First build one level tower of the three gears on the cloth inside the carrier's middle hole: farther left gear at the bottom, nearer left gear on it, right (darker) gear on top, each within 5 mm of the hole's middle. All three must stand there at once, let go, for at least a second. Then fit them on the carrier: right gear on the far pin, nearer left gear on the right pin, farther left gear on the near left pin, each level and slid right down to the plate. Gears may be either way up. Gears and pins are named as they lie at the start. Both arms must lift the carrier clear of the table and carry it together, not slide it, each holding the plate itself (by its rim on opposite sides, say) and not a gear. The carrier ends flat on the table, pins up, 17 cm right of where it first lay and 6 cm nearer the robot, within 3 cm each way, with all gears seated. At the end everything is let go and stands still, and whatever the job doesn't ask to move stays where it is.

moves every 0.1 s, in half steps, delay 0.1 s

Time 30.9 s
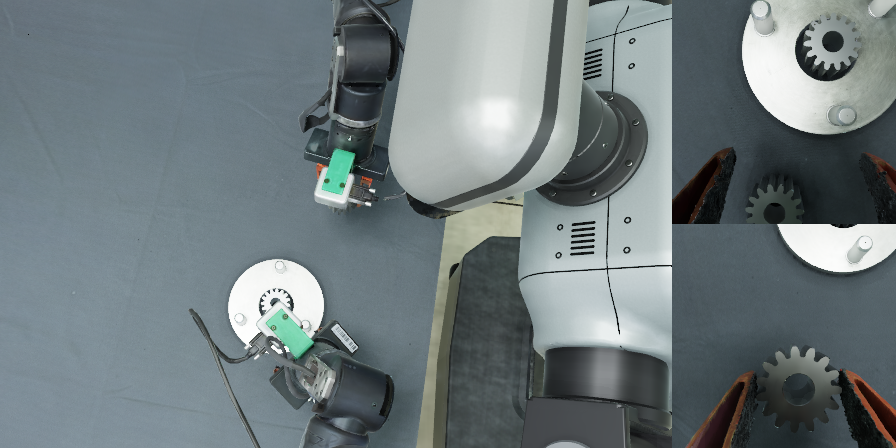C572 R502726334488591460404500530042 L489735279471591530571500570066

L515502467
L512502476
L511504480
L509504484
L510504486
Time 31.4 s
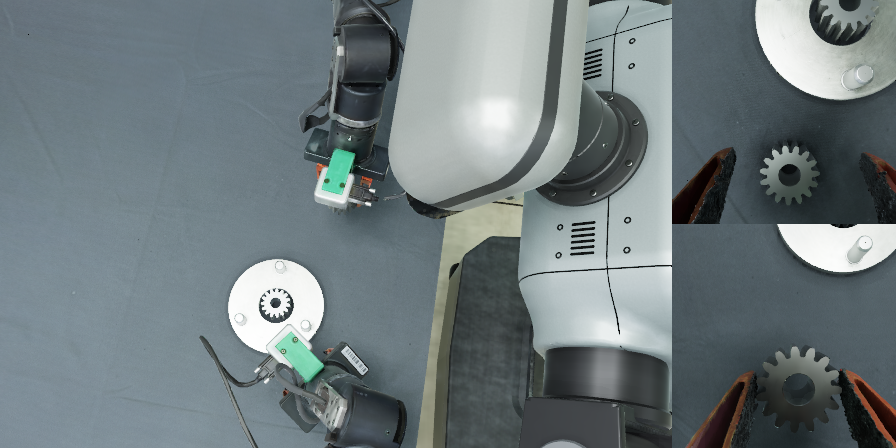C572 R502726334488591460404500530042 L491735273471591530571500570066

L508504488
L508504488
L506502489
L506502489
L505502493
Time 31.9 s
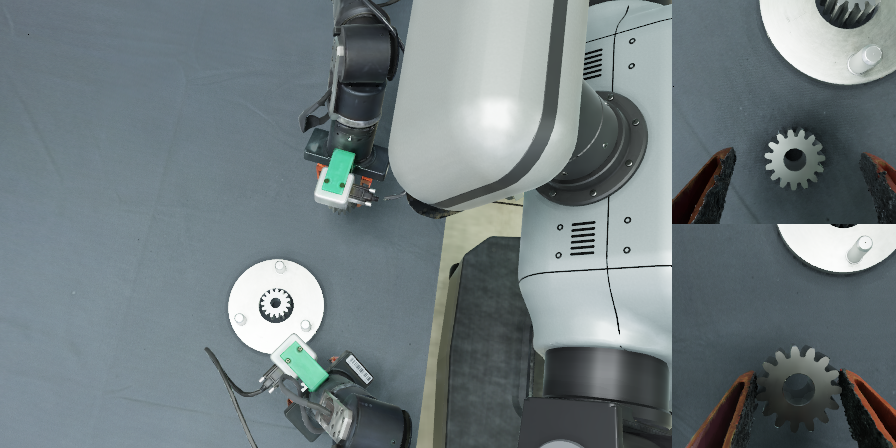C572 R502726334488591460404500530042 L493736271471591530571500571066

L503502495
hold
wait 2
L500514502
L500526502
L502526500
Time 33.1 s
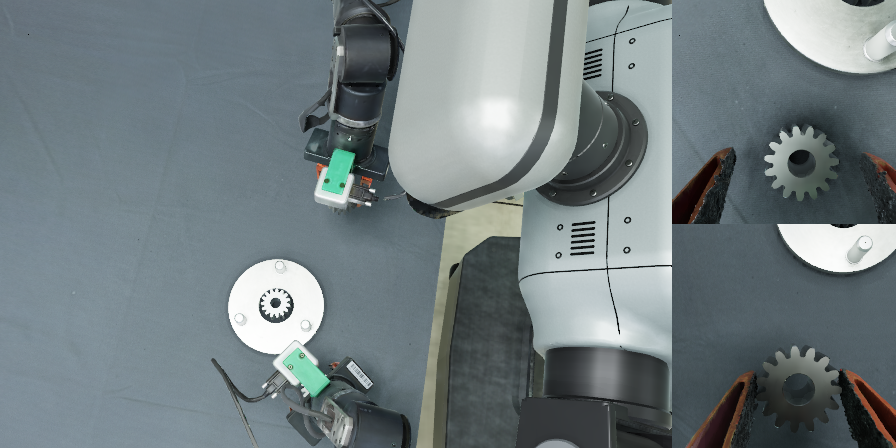C572 R502726334488591460404500530042 L493742270471591530571500571066

L501512506
L501512506
L501510506
L501508504
L501506504
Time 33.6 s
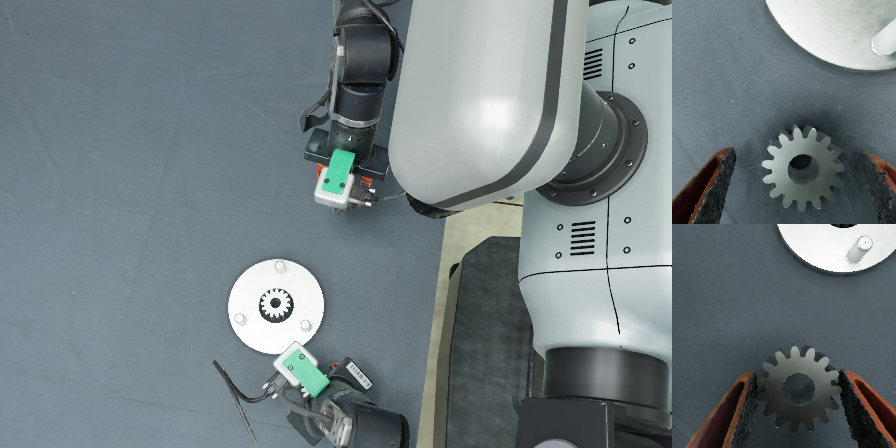C572 R502726334488591460404500530042 L493745270471591530571500571066

L501504504500500500464
L501504504500500500464
L501502504500500500478
L499502504500500500489
L501502504500500500489
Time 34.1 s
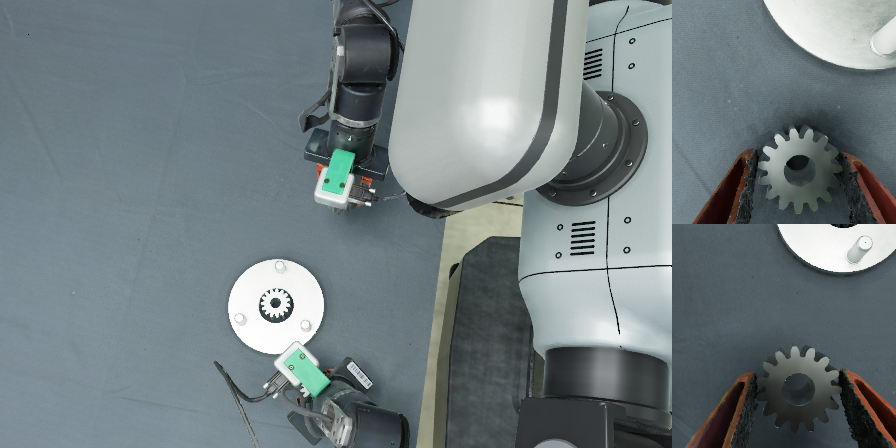C572 R502726334488591460404500530042 L493745270471591530571500571042

L500502502500500500489
hold
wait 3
L500484500
L498466498
L498444498
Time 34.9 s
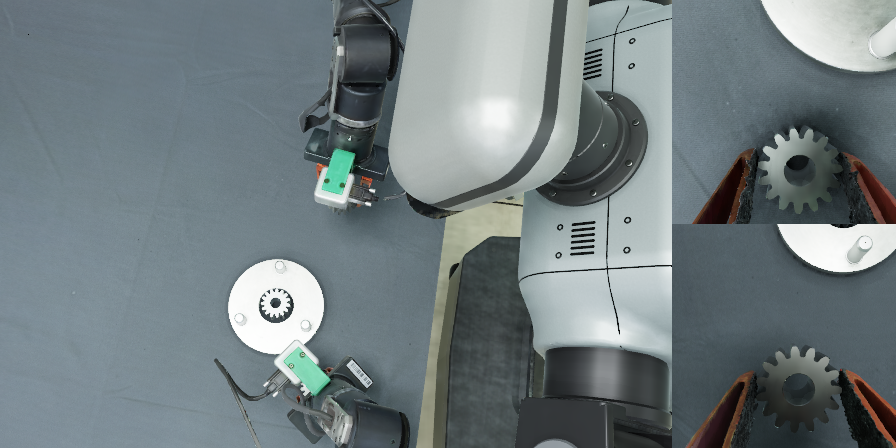C572 R502726334488591460404500530042 L494745270472591529571500571042

L489426506503506506490
L480436524503520506490
L471454535503530506490
L462470549503534506490
L459480560505536505490
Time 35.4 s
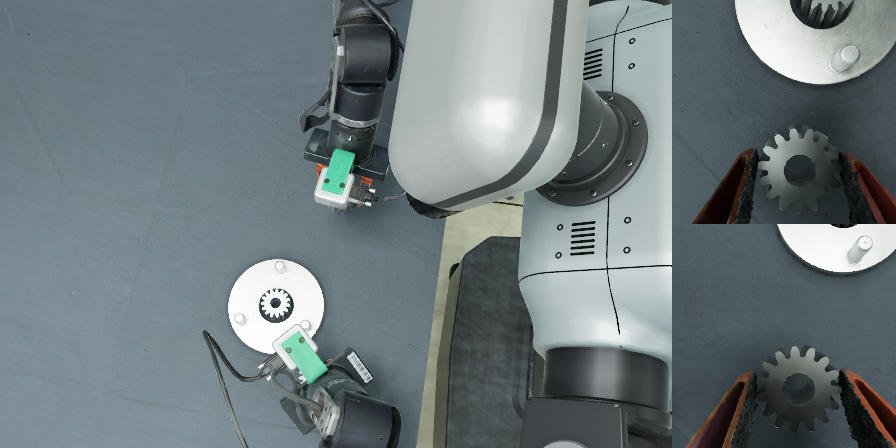C572 R502726334488591460404500530042 L493735274477592532580499560042

L458484564505538503490
L460484564503538504490
L460484564503536506490
L464484563505536505490
L475484545505522503490
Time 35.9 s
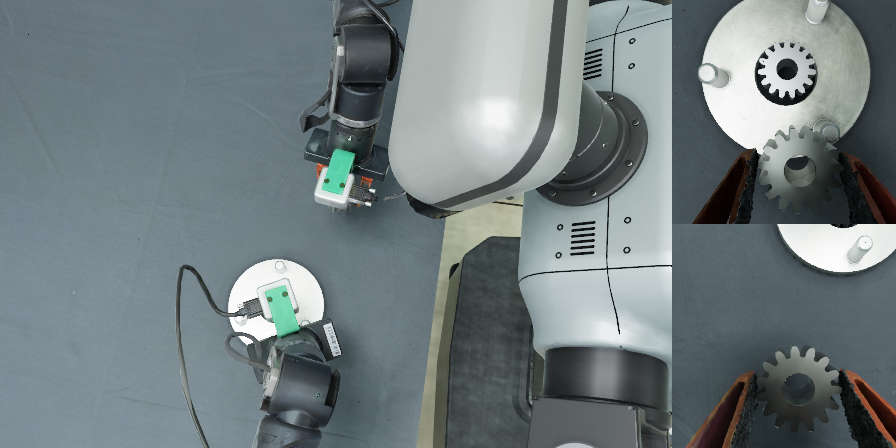C572 R502726334488591460404500530042 L485734287489592539595499530042

L478486536502518502490
L482488536502522502490
L478486538505520503490
L481486532503516504490
L488494522502508502490
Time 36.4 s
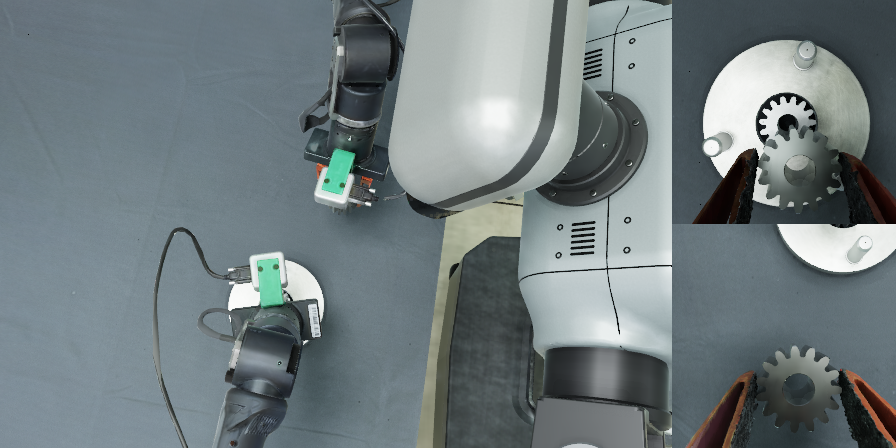C572 R502726334488591460404500530042 L481734295496591541599499513042

L491498518
L494500513
L498500511502504502490
L500500510
L498500511
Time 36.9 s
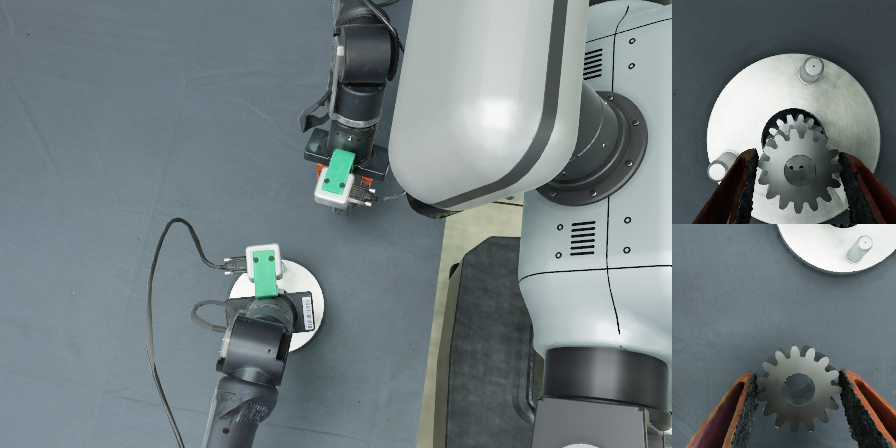C572 R502726334488591460404500530042 L479736298497591541599499510042

L498500511
L498498511
L499494508
L499492506
L497492505
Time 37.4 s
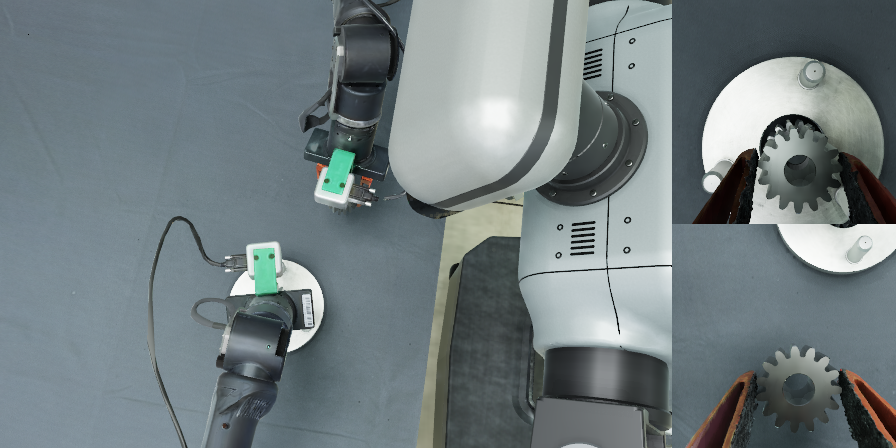C572 R502726334488591460404500530042 L479737299497591541599499510042

L497492505
L497490505
L496492503
L496492503
L500494500
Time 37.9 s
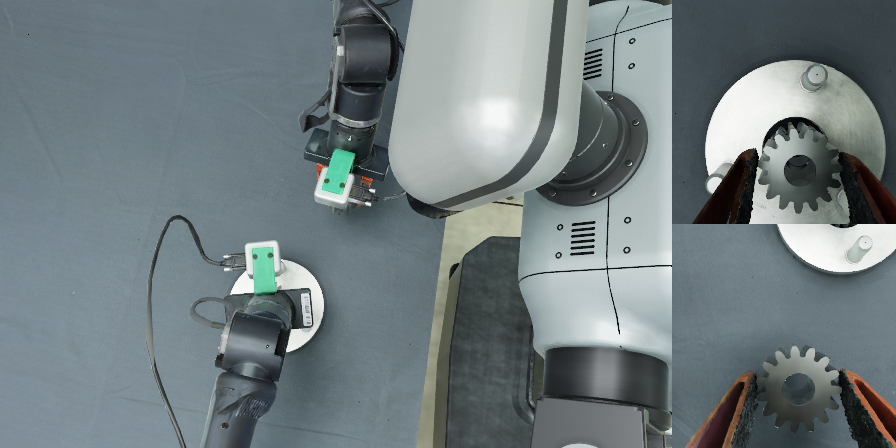C572 R502726334488591460404500530042 L479737299497591541599499510042

L500496500
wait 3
L500504498
L499508496
L499510496
L501514496
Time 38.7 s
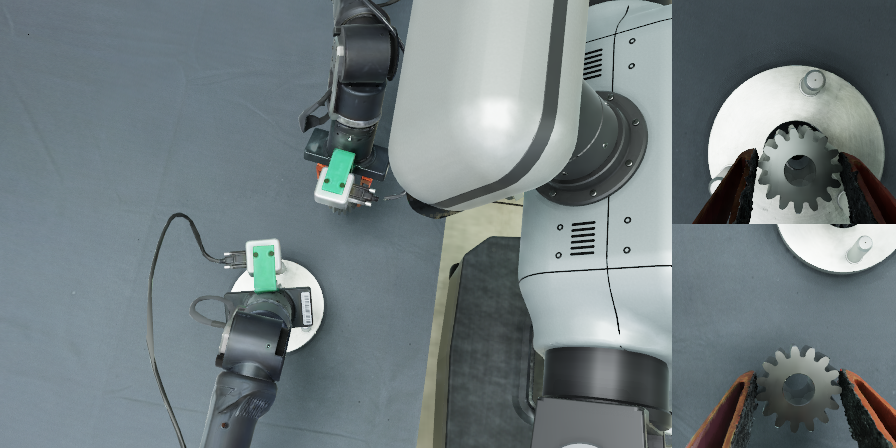C572 R502726334488591460404500530042 L479736300496591542600500509042

L504516497
L504514499
L502510500
L502506498
L502504500
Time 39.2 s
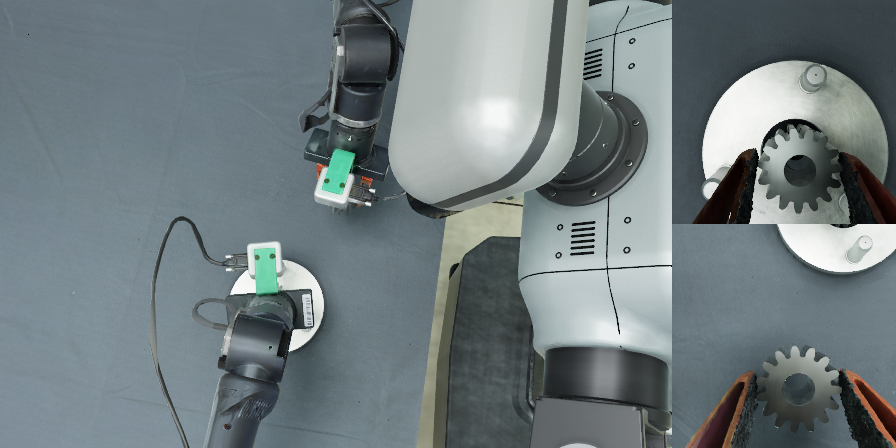C572 R502726334488591460404500530042 L479738299496591542600500509042

L502504500
L500506498
L502504500
hold
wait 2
L500500500500502498525
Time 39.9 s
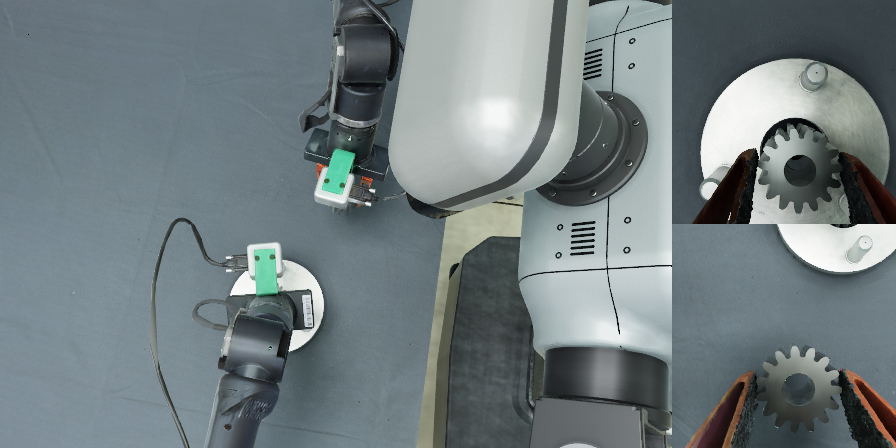C572 R502726334488591460404500530042 L479739299496591542600500509042

L500500500500502500525
L500500500500500500517
hold
hold
hold
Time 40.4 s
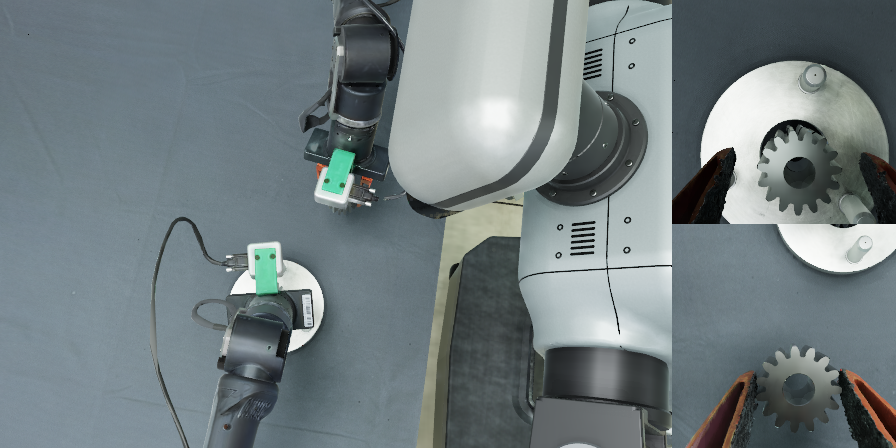C572 R502726334488591460404500530042 L479738299497591542600500509066

hold
L500484498
L497468496498498500500
L495456485500500502500
L496452474500504502500
L495468446500512500500
L492480426500520502500
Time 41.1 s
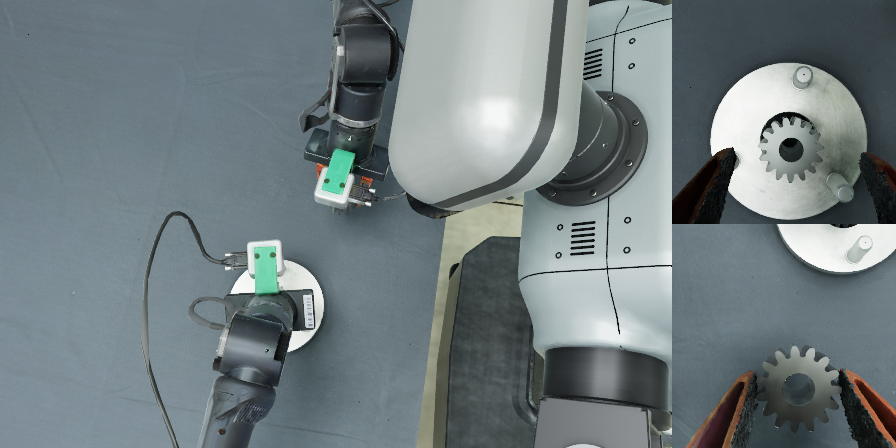C572 R502726334488591460404500530042 L480731297499590543600499505066

L490492429498512500500
L488494427498510500500
L491494424498516500500
L490494417498516500500
L490492415498516500500
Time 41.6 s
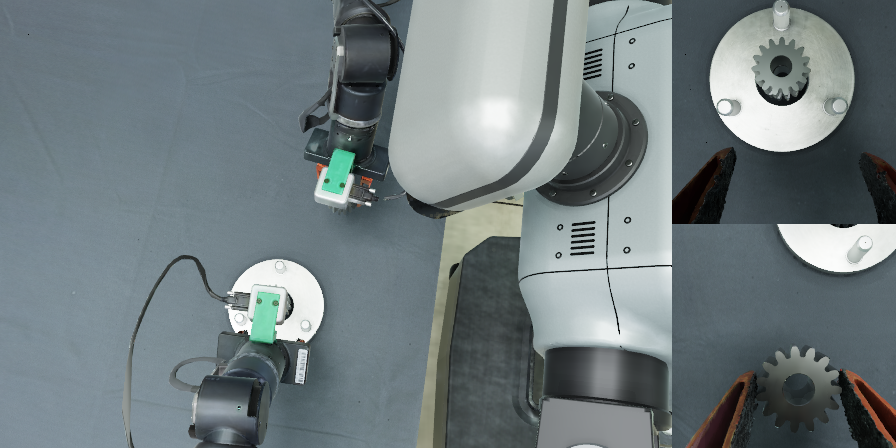C572 R502726334488591460404500530042 L480728282507590542599499485066

L489492413498516500500
L488492427498512500500
L489484437498508500500
L493478446498510500500
L493480457498506502500
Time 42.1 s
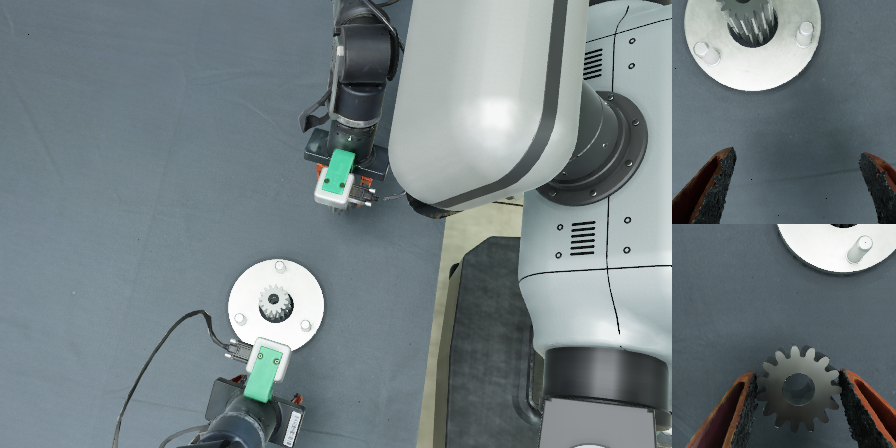C572 R502726334488591460404500530042 L480726267514590540595499470066

L493462457498512502500
L500440451498522500500
L492454465498512502500
L489480484
L497496492
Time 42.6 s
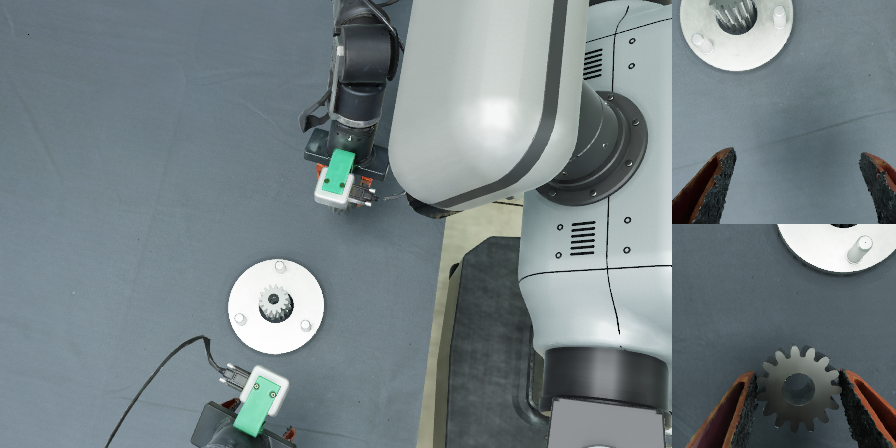C572 R502726334488591460404500530042 L479717258518591538590500457066

L501500496
L501500496
L501500496
hold
hold
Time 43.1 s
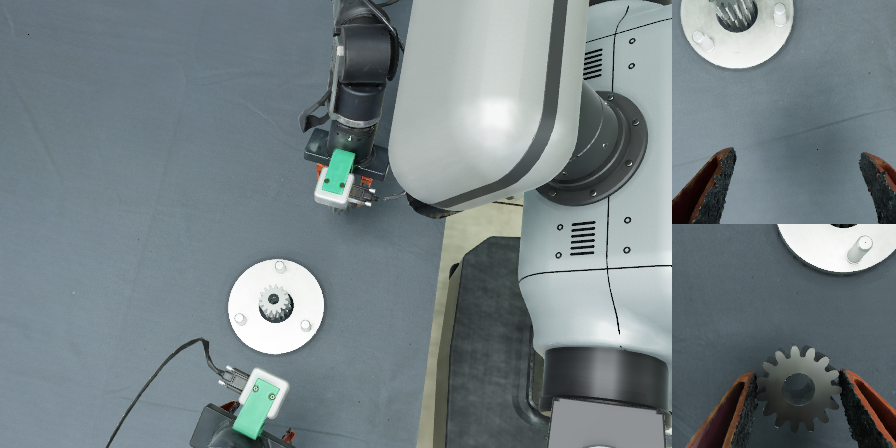C572 R503726334488591460404500530042 L479717258518591538590500457066

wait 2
R492502491
R471508470500496500490
R445512438500492500490
R425512407498490500490
R421506383498488500490
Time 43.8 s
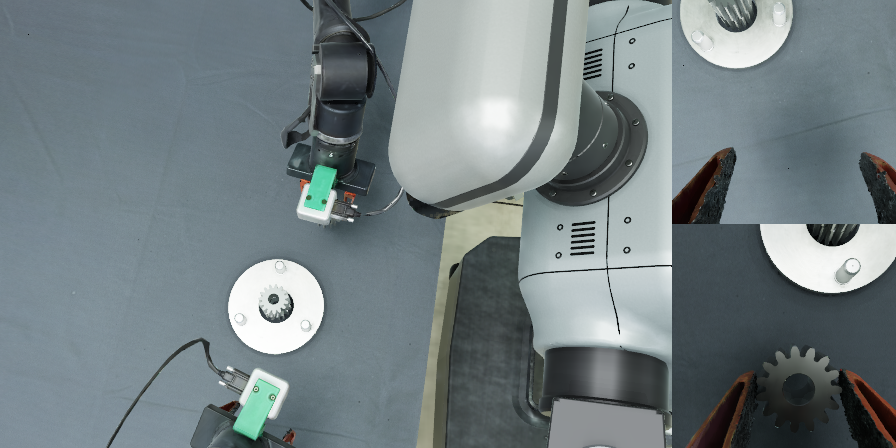C572 R497728330489591461404500528042 L479717258518591538590500457066

R426500375498486502490
R438492375496488503490
R456490394498490500490
R476490429498492500490
R490494465
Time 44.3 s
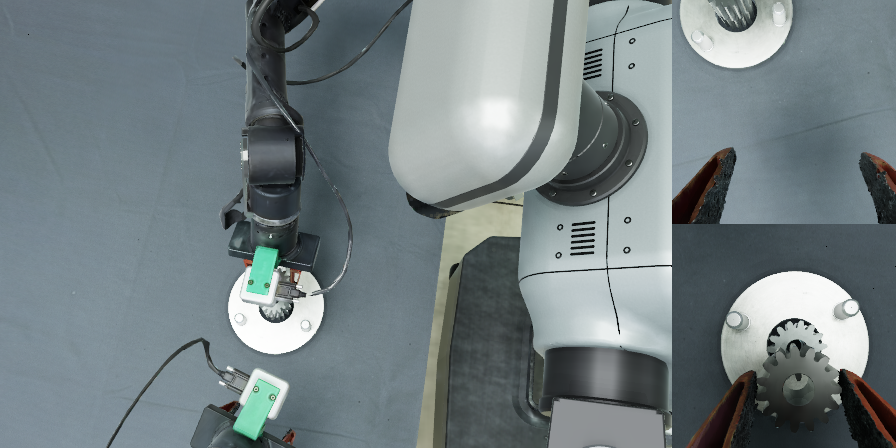C572 R480728302492591459402500520042 L479717258518591538590500457066

R500498488
hold
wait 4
R499504504
R499508504
R501510504
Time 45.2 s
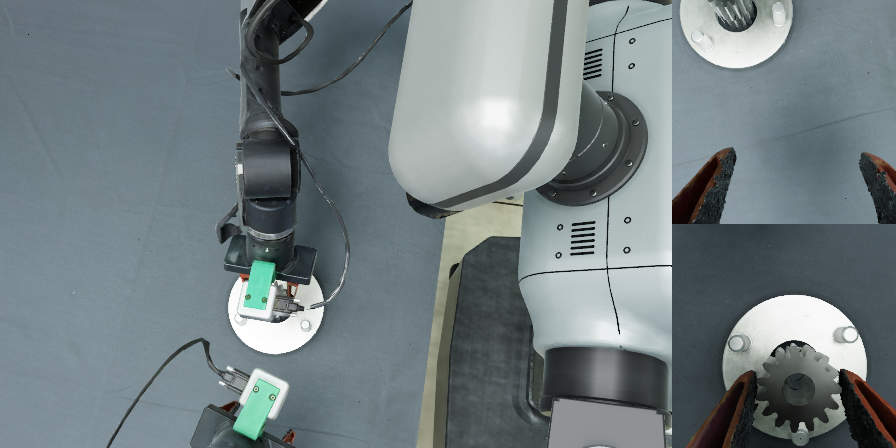C572 R479728299493591459402500518042 L479717258518591538590500457066

R500510502
R500506502
R500506500
R500508500
R502510500
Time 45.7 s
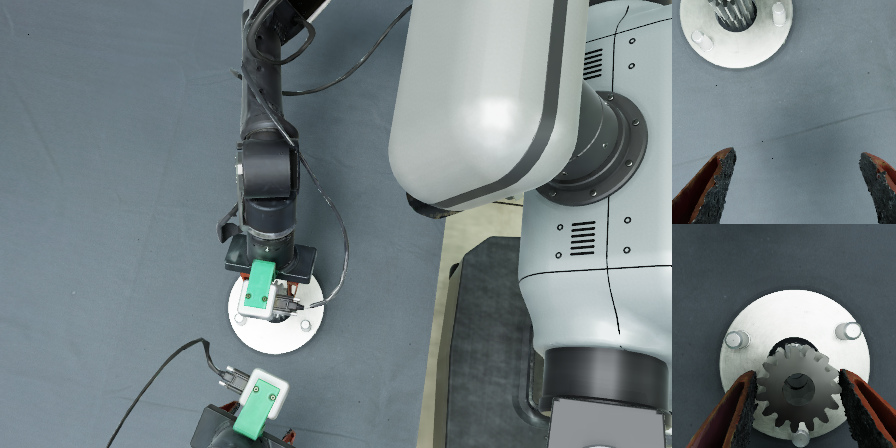C572 R479730300493591459402500518042 L479717258518591538590500457066

R500508500
R500508500
R500508500
R502510500
R502508500
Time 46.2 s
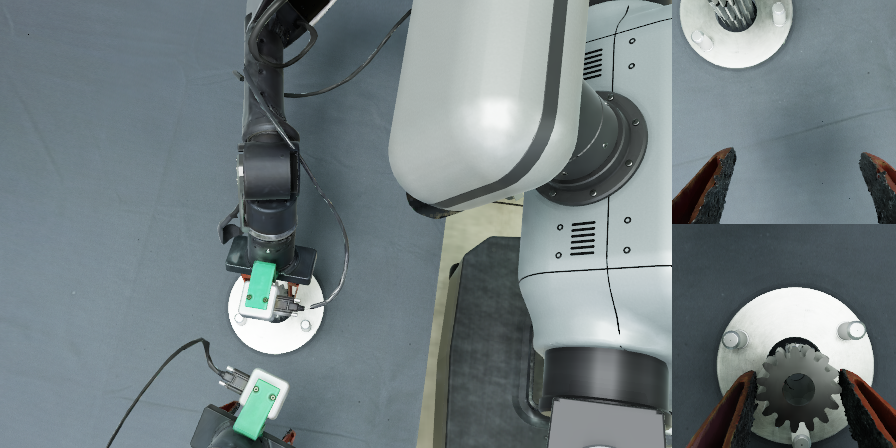C572 R479731300493591459402500518042 L479717258518591538590500457066

R500506500
hold
hold
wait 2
R500502500500500500524
R500502500500500500524
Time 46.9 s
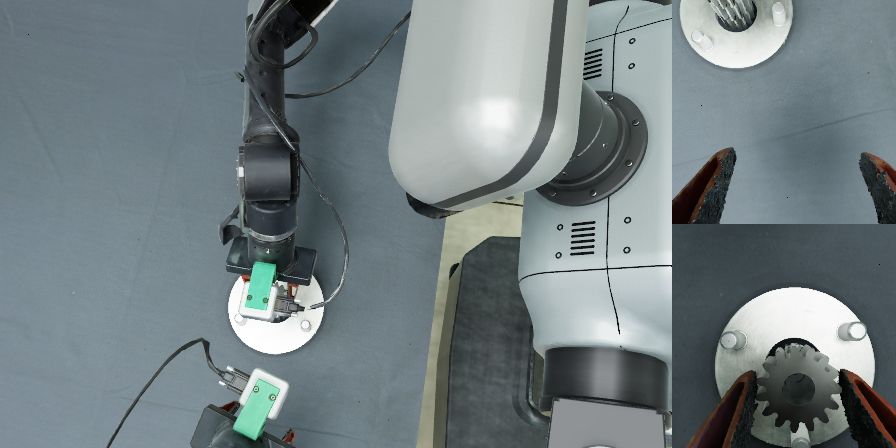C572 R479732300493591458402500518045 L479717258518591538590500457066

R500502502502500500516
hold
hold
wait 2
R504488497
R505476493
